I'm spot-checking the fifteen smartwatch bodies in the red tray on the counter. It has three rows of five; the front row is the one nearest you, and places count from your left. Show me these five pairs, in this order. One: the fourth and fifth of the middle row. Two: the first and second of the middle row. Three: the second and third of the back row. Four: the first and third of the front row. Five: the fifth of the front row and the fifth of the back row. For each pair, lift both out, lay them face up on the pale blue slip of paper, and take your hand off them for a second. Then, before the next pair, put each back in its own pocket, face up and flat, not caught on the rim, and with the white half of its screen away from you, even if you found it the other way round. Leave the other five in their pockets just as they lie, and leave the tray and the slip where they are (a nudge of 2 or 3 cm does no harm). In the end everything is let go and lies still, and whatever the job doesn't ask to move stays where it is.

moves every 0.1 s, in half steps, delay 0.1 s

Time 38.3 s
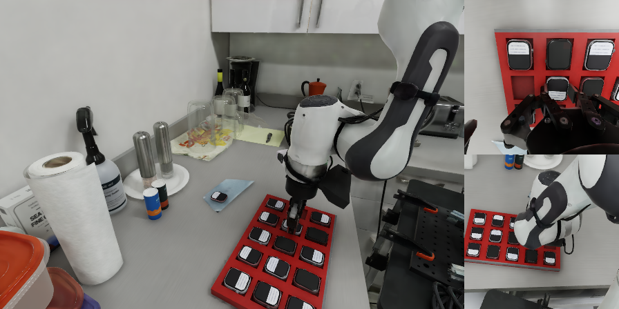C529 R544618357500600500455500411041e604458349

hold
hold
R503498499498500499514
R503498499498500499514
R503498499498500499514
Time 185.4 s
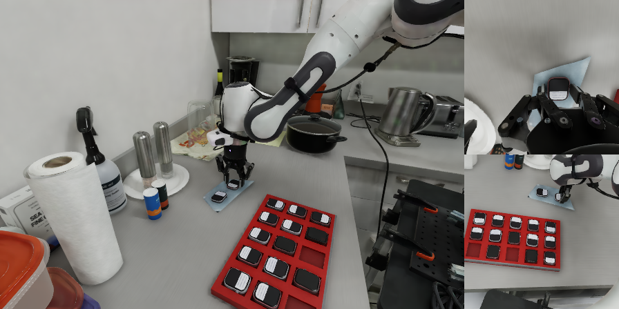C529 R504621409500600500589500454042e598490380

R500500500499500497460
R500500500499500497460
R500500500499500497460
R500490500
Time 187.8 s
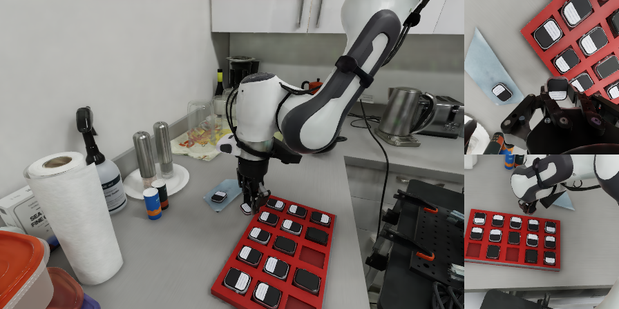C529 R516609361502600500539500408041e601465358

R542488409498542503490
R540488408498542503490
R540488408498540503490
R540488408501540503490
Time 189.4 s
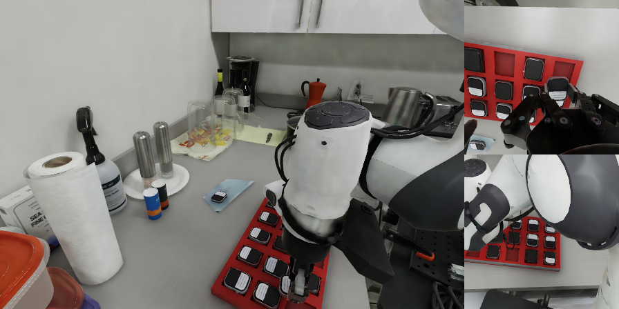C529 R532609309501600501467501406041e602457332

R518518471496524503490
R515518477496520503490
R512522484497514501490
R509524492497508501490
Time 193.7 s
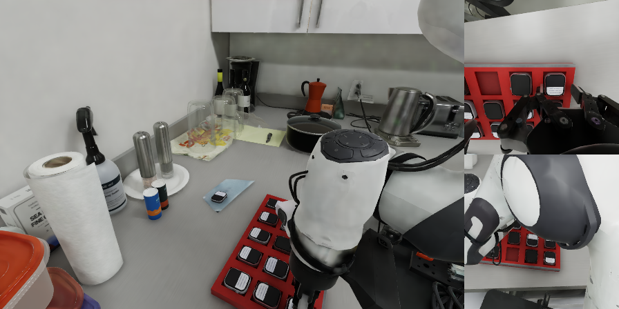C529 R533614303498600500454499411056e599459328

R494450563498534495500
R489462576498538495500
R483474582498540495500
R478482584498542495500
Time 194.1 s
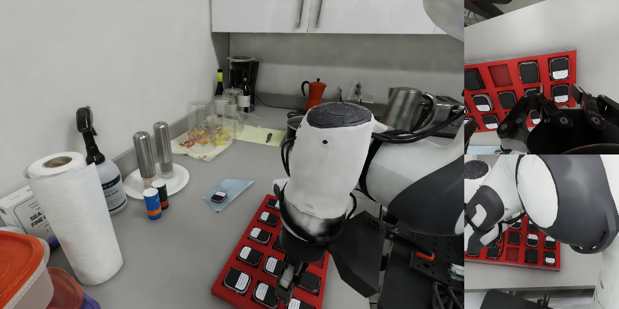C529 R529609313498600500439499420056e602457330

R474488584498542495500
R471490580498542495500
R469494579497542494500
R469498576497542494500
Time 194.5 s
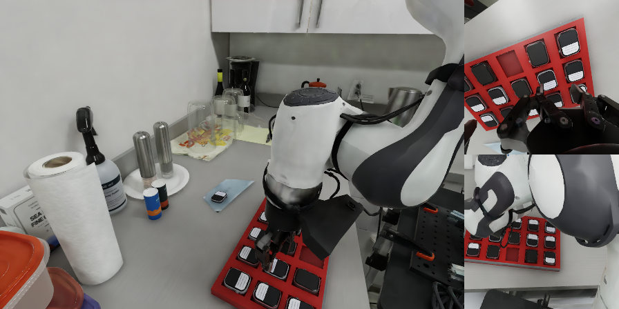C529 R524607326497600501424499435056e602457334

R466502577497542494500
R466504577497542494500
R464504576494542494500
R464504576494542494500
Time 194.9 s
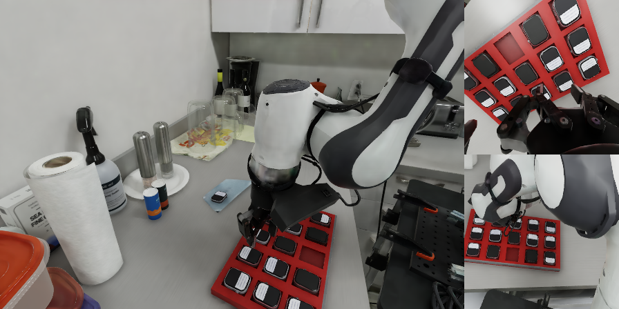C529 R519607338497600502414499449056e600458336

R464504576494542494500
R464504576494542494500
R462504575494542494500
R462504572494542494500
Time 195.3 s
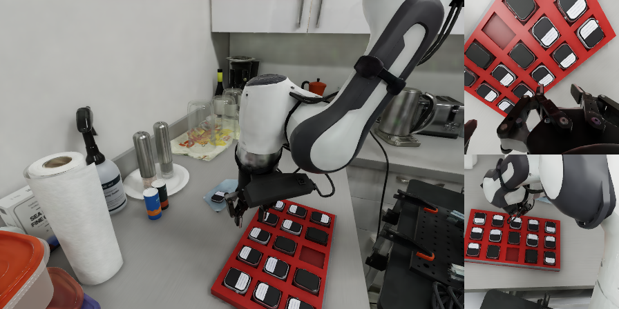C529 R513607350497600502405498468056e598461340

R462504572494544494500
R460506571494544494500
R459506573493542496500
R459506573491542495500
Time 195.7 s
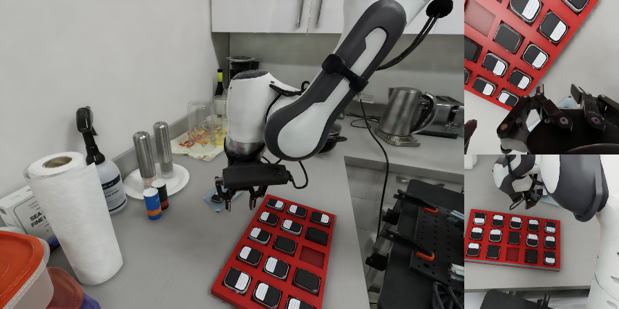C529 R507606363498600503401498489056e595465342

R459506573491542495500
R458506575491542495500
R456506574492542498500
R457508572492542498500
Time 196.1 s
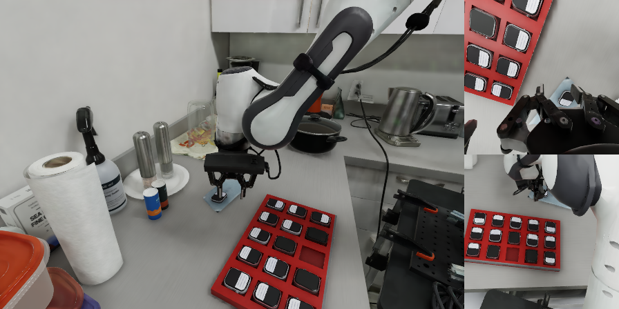C529 R500606377499600504401498512056e591471346

R459522569490544497500
R461534561490542497500
R470534541490530497500
R474540529490530497500
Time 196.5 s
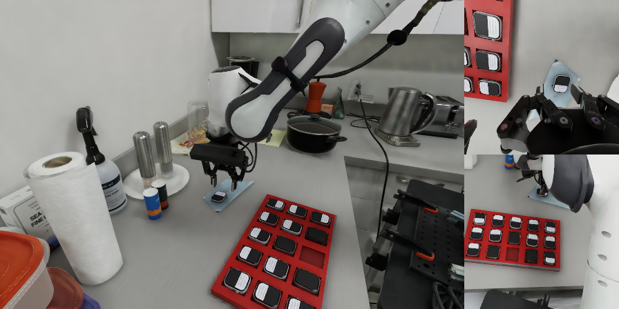C529 R495609388499600504405498531056e587477349

R478540522490530497500
R482534515490528497500
R488532509490518497500
R493530501489512499500
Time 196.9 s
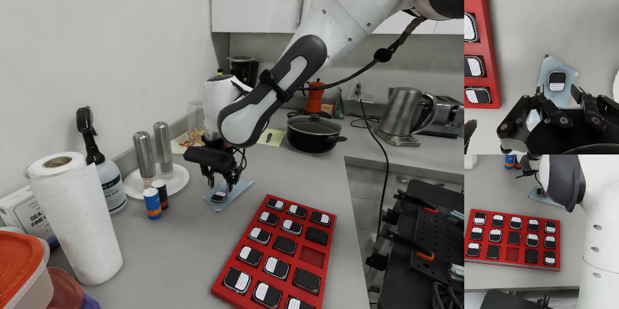C529 R493614391499600504409498541056e584482351

R496526495489508499500
R498520495491506500500
R497516496491504500500
R497516496491504500500
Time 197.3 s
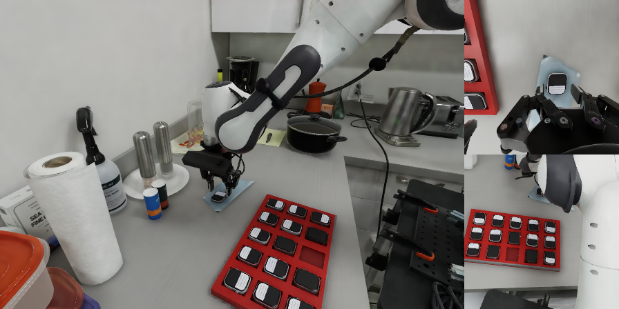C529 R493618392500600504410499544056e582486351

R496518495491504500500
R497518496491504500500
R497516496493504501500
R496512495492504502500
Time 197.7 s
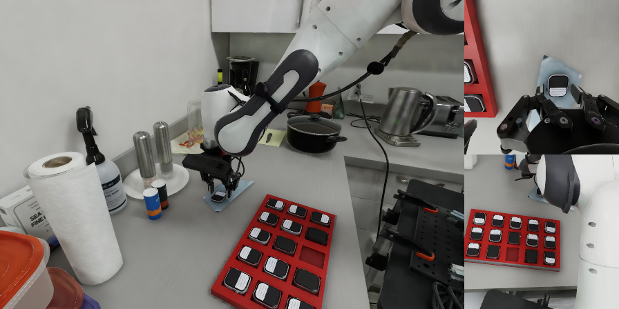C529 R493620392501600504410499544056e582487351

R496506495492504502500
R495504497492504502500
R495502497492504502500
R495502497492504502500
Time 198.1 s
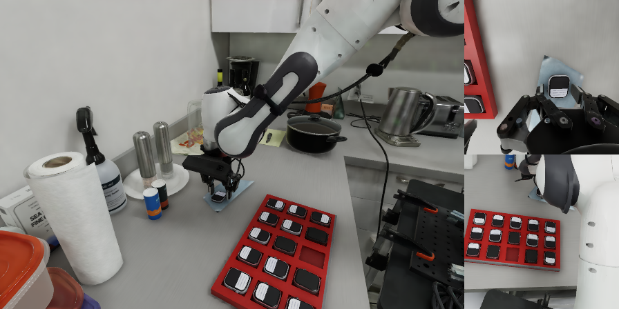C529 R493621392501600503410499544056e581488351

R497502498493502501500
R497502496493500501500
R498502495
R501500494
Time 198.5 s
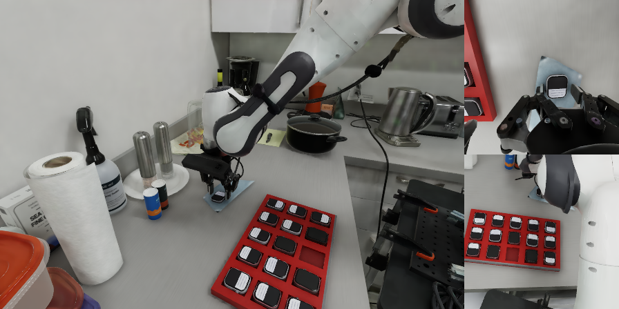C529 R492621392500600501411499546056e581488352

R503500495
R503498495
R502498497
hold
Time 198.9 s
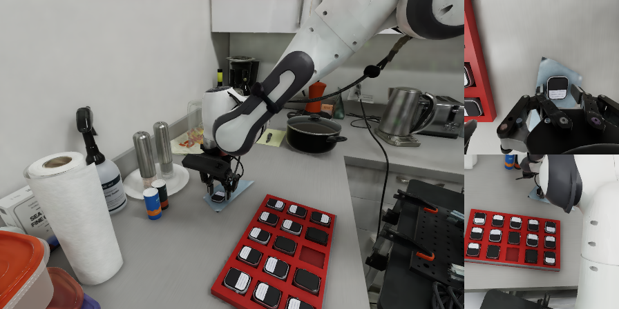C529 R492621391500600499411500545056e581489353

hold
hold
hold
R500500500502500501460
R500502500502500501460
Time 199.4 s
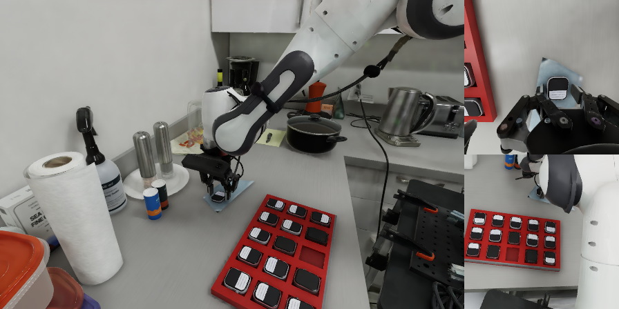C529 R492621391500600499411500545054e581489353

R500502500502500501460
R500502500502500501460
R500502500502500501460
R500502500502500501460
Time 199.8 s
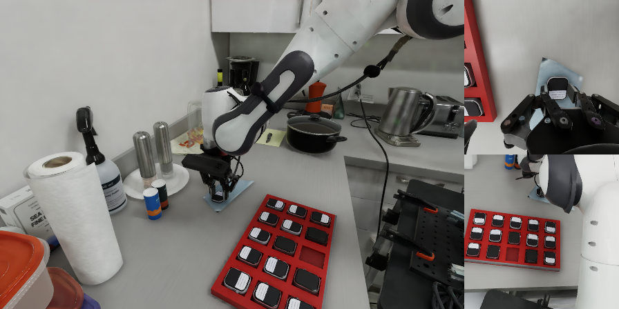C529 R492621391500600499411500545041e582488353

R500492500
R500482500
R500460500
R500440500
R514428487501484498490
R534426473501470498490
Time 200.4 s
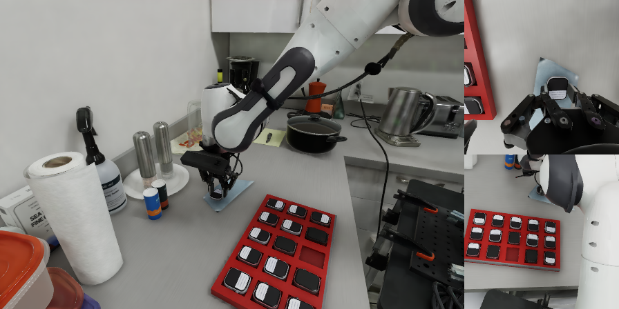C529 R491617392499600500410499544041e583486352

R558434454502458497490
R577444440502452497490
R589460431502450497490
R594470427503448499490
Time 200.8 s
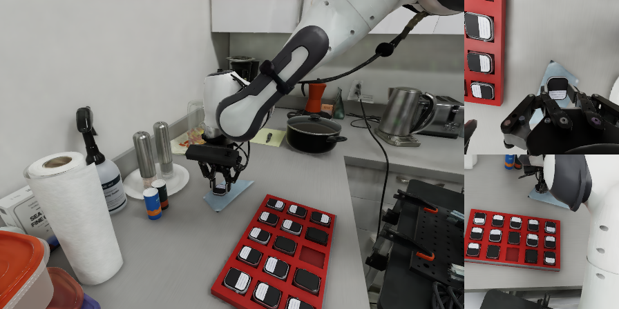C529 R496610385500600498403501524041e587478351

R598480429504448500490
R598482429504446500490
R597484430503446502490
R596482432503448502490
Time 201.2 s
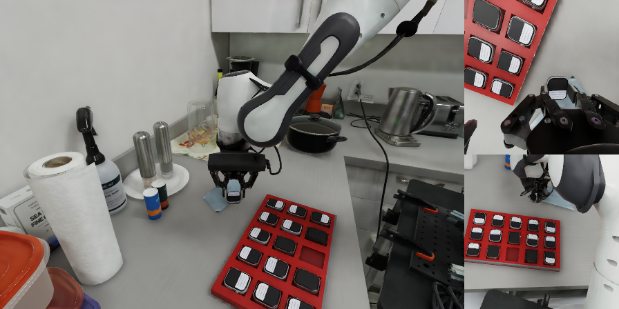C529 R505610375501600498400501501041e591470348

R596480432503448502490
R595480434505448503490
R595480434504448505490
R594480436503446504490
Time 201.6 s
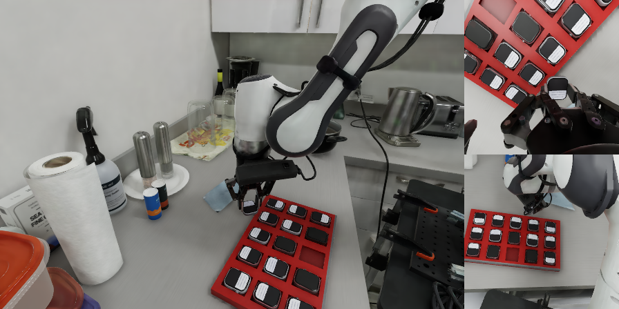C529 R517610363502600499404501472041e597463346

R594480436503446504490
R591480436503448504490
R591480436503448504490
R589480435503448504490
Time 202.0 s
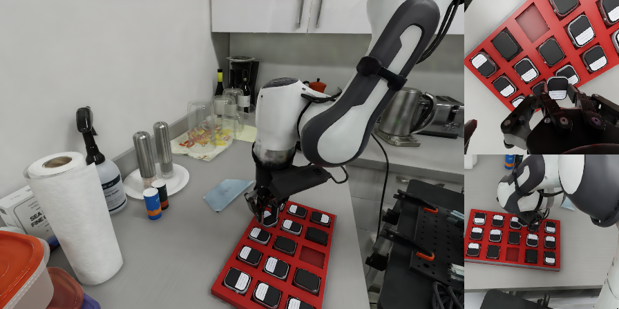C529 R528609353502600498414501448041e603458343

R588480437504448505490
R587482439504448505490
R586488441502448505490
R579494446502452505490
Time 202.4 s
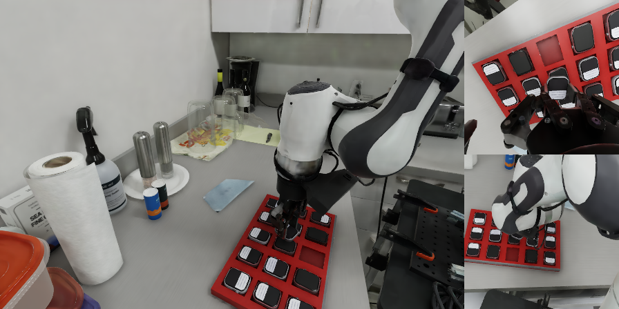C529 R539609342502600499431501428041e607454341

R565496458502462505490
R552502469503464504490
R542504475503466504490
R535506478503468504490
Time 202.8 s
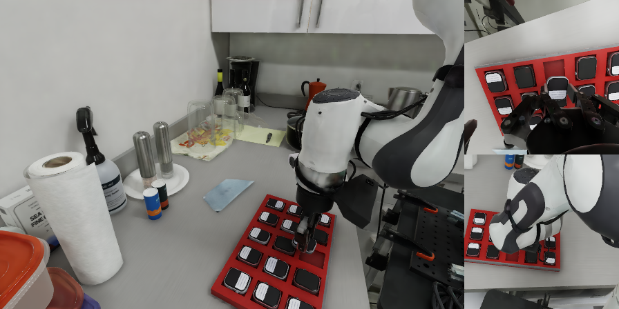C529 R547611337502600499445500416041e609453339

R527504481502474505490
R520508486502482505490
R515510490502490505490
R510514494503494504490
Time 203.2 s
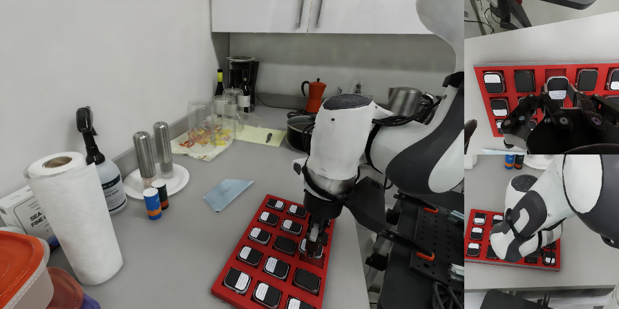C529 R549612335502600499453500412041e609453339

R508516498
R505518498
R504518497
R501514498
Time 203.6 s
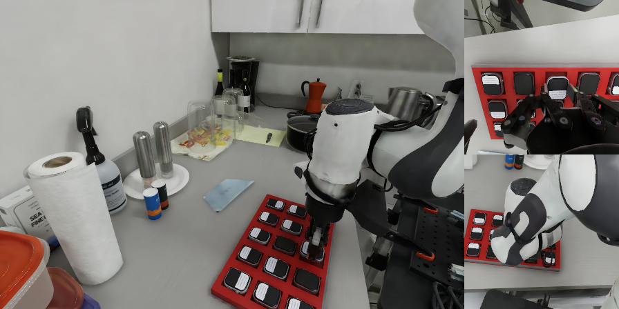C529 R550615335502600499455500411041e607454339

R501508498
R498504499
hold
hold
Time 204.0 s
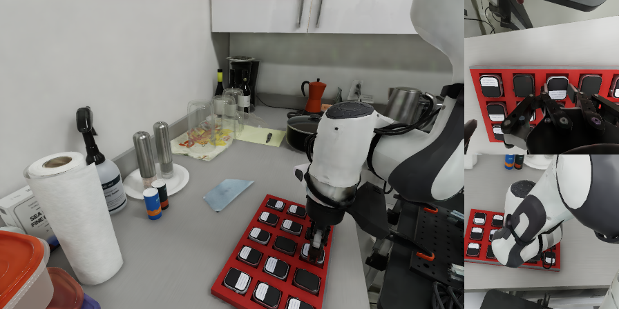C529 R550616334502600499455500411041e606454339

hold
hold
hold
hold
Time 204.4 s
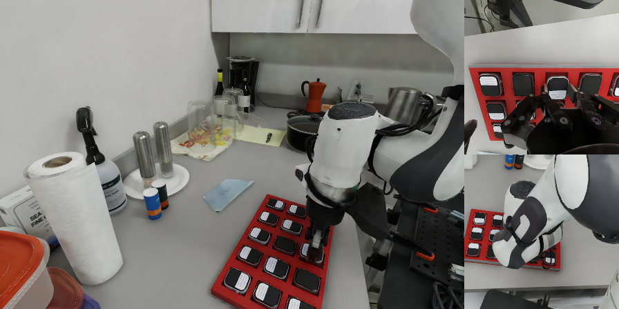C529 R550616334501600500455500411041e606454339

hold
hold
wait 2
R505504498e499502502
R505512498e492506502
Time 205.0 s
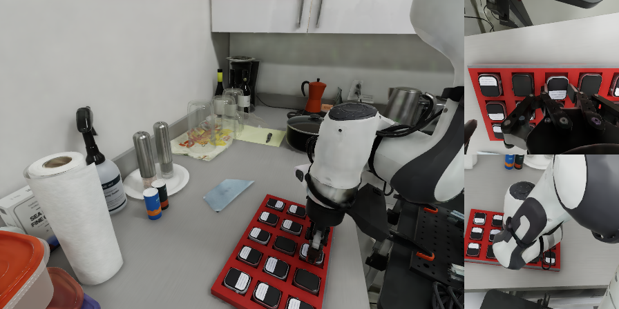C529 R550616334500600500455500411041e606455339

R505514498e488508500
R503512499e488508500
R501508498
R498504499
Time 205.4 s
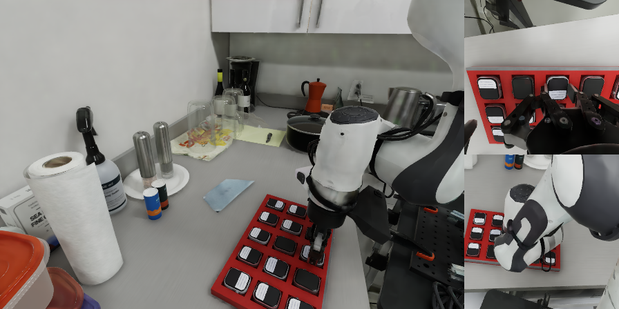C529 R551618334500600500455500411041e605455339

hold
hold
hold
R498500499500500500515
R500498500500500500515
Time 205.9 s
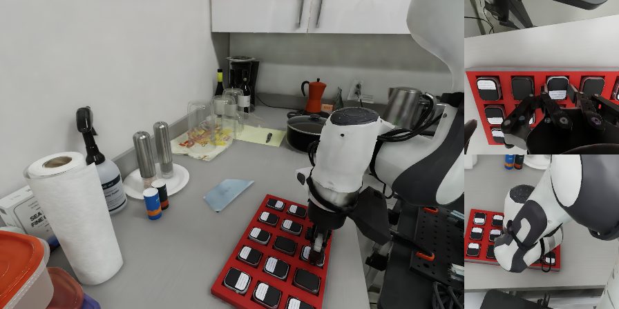C529 R551618334500600500455500411041e605456339

R500498500500500500515
R500498500500500500508
R500490500
R500480500
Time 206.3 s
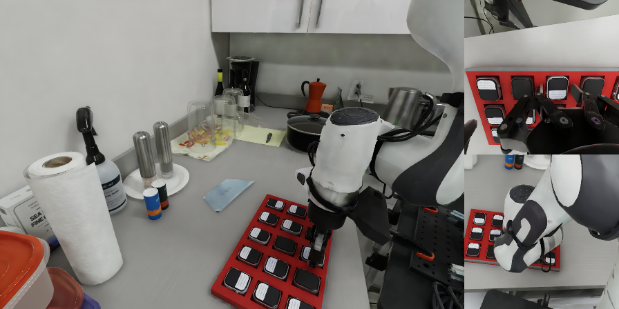C529 R551618334500600500455500411056e605455339

R500460500
R500438500
R514436517
R530440537
R546452560
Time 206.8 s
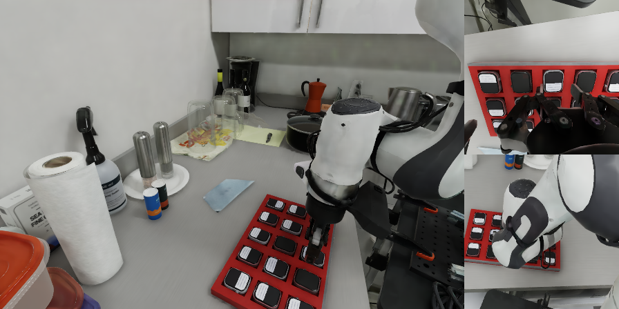C529 R549612335498600500454499411056e610452339

R557464571
R561474576
R561480576
R557484574
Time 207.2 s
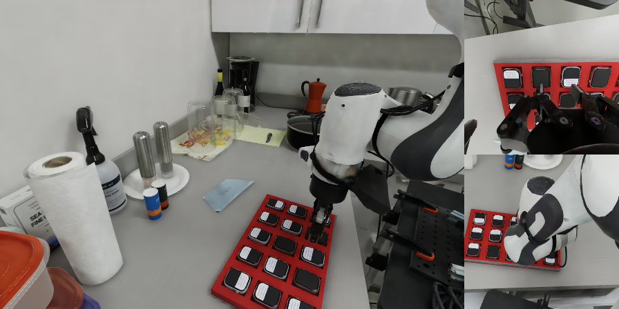C529 R554609346499600501454500411056e615449342

R556486573
R553496573
R550502570
R540504552
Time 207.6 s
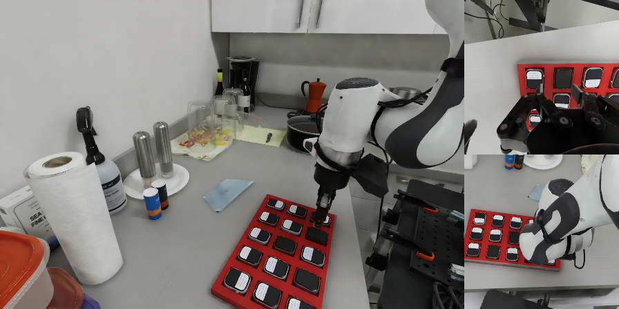C529 R561609357500600501454501411056e618449345

R532510541
R527516534
R524518527
R519524520
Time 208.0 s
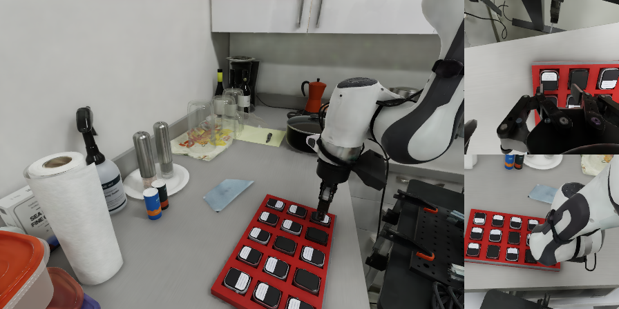C529 R564610363500600501453501412056e619449347

R514528512
R509528508
R505522503
R502522501
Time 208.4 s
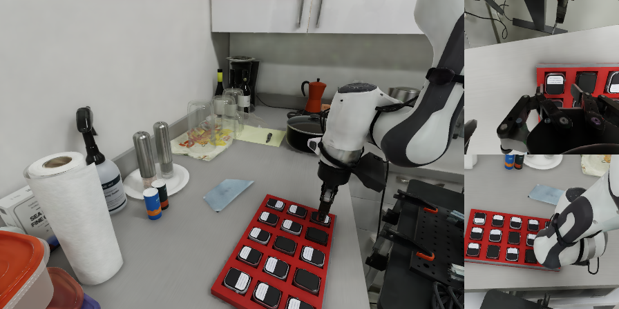C529 R566613364500600500454500411056e617451349

R499520502
R496520503
R496520503
R494518503
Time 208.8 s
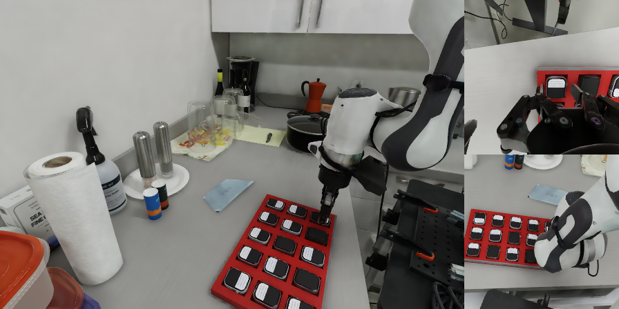C529 R566616364500600500455500411056e614452350

R494514503
R494510503
R494506503
R495504504
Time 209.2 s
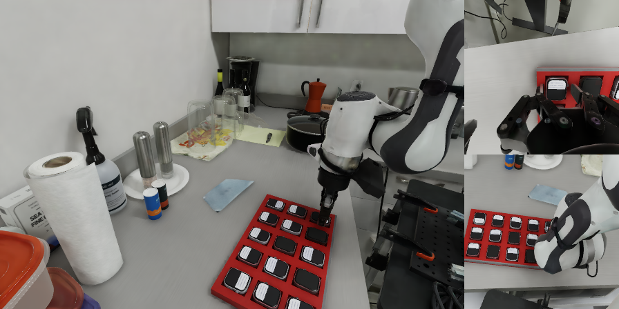C529 R566617364500600500455500411056e613453351

R496502503
hold
hold
hold
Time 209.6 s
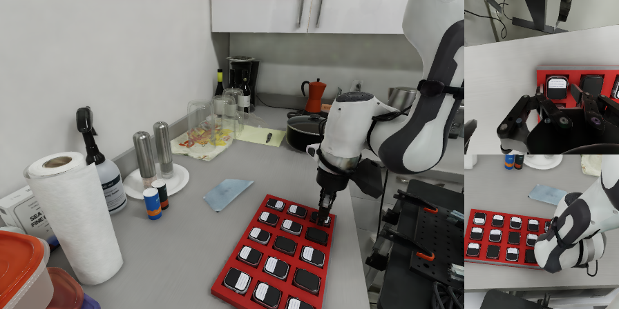C529 R566617365500600500455500411056e612454351

hold
hold
R500502500500500500460
R500502500500500500460
R500502500500500500460
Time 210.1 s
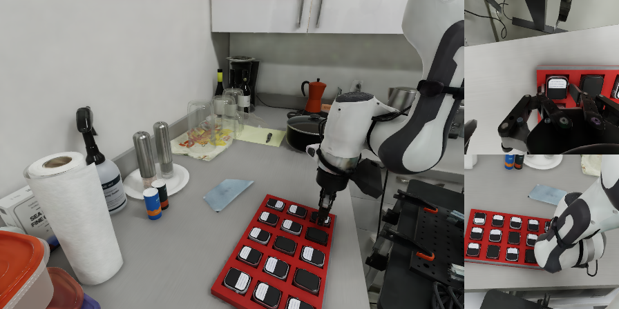C529 R566618365500600500455500411042e612454351

R500502500500500500460
R500502500500500500460
R500502500500500500460
R500492500500500500460
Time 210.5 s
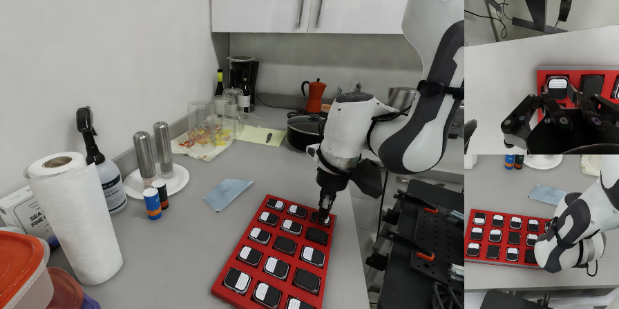C529 R566618365500600500455500411040e612454351

R500482500
R500460500
R500440500
R489434512500514500490
R479436525499530497490
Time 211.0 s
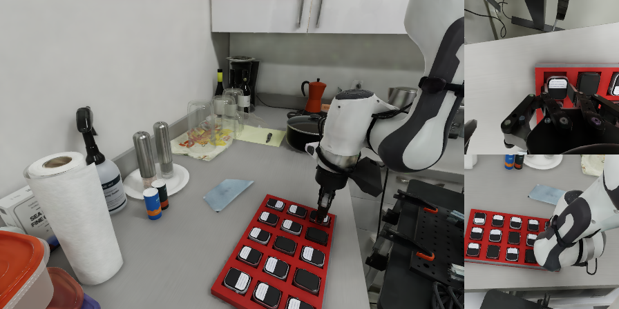C529 R563614365499600500453500412040e614452350

R465446538499540497490
R450458543499546497490
R440472546497550496490
R437482547497552498490
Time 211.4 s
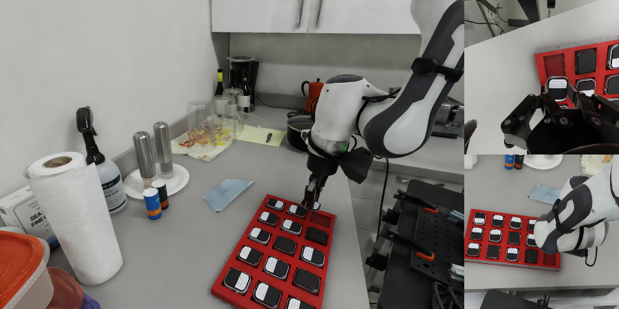C529 R556608371499600502436500423040e617451349

R433492545495552497490
R431500546495552497490
R430506548496552495490
R430506548496552495490
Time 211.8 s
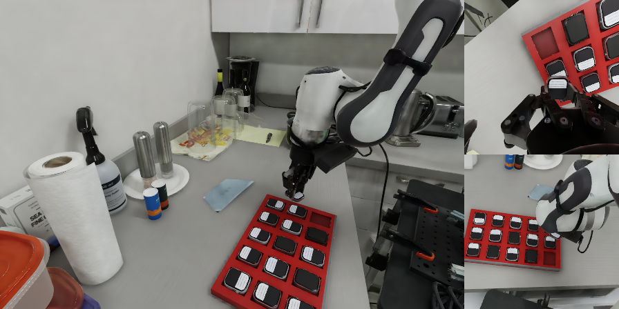C529 R546606379498600502418500443040e614453351

R426506546495552497490
R425504543493552496490
R424504545493552496490
R424502545493552496490
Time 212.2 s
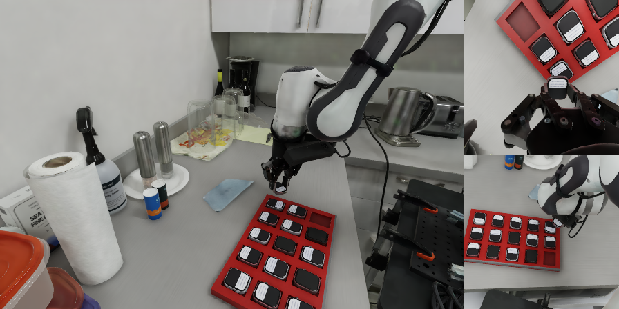C529 R537607386498600502407499463040e609457353

R424502545495552497490
R423502544495552497490
R423502544495552497490
R421502543493552496490
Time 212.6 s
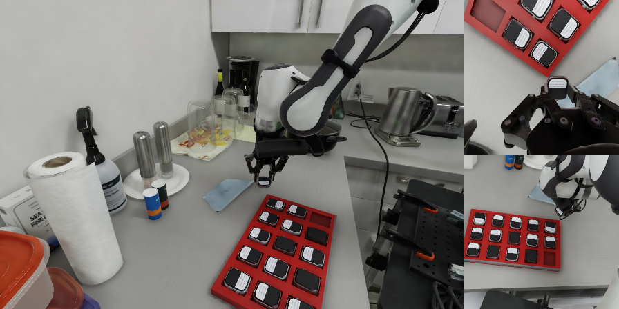C529 R525607396499600503400499491040e602463356

R421504543492552498490
R419504542492552498490
R422518541492554498490
R428528535492550498490
